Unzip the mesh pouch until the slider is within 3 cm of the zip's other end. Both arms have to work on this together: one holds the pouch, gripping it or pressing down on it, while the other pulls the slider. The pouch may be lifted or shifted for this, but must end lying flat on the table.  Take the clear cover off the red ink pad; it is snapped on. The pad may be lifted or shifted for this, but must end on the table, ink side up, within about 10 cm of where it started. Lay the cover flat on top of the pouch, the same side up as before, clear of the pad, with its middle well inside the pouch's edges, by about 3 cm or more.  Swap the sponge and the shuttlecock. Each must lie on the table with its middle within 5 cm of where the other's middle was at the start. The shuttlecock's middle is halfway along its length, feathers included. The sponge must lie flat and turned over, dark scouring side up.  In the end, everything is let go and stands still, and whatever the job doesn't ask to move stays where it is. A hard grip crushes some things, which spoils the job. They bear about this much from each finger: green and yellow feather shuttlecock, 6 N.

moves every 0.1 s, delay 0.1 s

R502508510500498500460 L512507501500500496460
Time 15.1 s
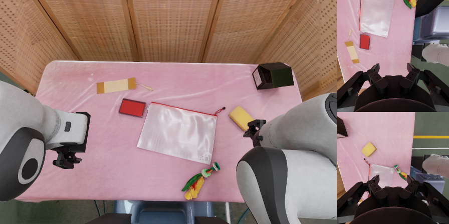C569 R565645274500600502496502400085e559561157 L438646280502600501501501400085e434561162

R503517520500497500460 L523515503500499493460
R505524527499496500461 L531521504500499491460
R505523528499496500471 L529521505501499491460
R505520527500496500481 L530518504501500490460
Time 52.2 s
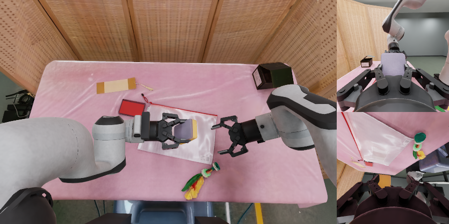C569 R549680289421560486523507403085e569559216 L522669296600506499500500400057e443564234

R503512484504495482500 L482514491500500519490
R503512484504495482500 L482514489500500518490
R503513485503495482500 L481515491500501519490
R504513485503495482500 L481515491500500519490
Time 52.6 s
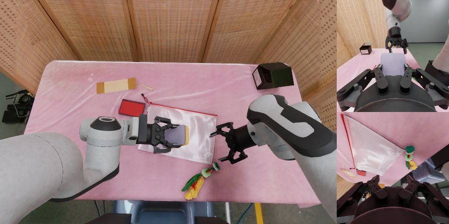C569 R550685283441579485532506406085e564555206 L515676293594533500500500400057e442559223

R504513485504495481500 L481514491500500519490
R503513484504495481500 L482515489500500518490
R503513484504495482500 L481515490500501519490
R504513485504495482500 L481515492500500519490
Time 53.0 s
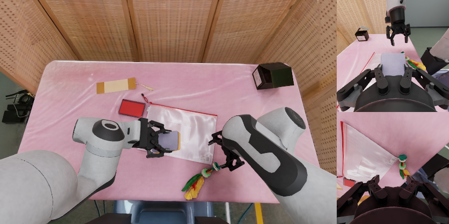C569 R551691276466593486541501409085e559554197 L506682289582558500500500400057e442556214

R505512486504495482500 L481514492500500519490
R503512485503495481500 L481514490500500519490
R503511488504495481500 L481514491500500518490
R504510491504495483500 L483512492500500516490
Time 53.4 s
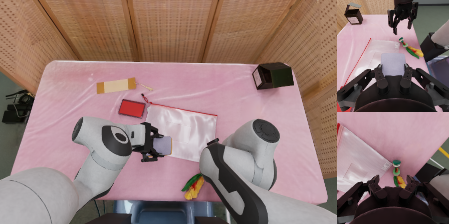C569 R552696271493599490549495413085e555554191 L498688286563578500500500400057e442555209

R504506494502497489500 L489508495500501510490
R504507496501500495460 L494504497500501507490
R504508498500500499460 L495503498500500505490
R503511496500500499461 L495503498500500505490
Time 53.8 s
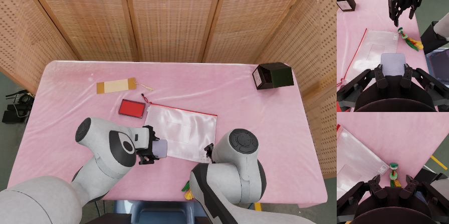C569 R553699268503600492550492414071e553554190 L495691284553585500499500400058e443555207

R502509497500500499471 L496502498500500504490
R501506499500500499481 L497501499
R501506499500500499490
R502507500
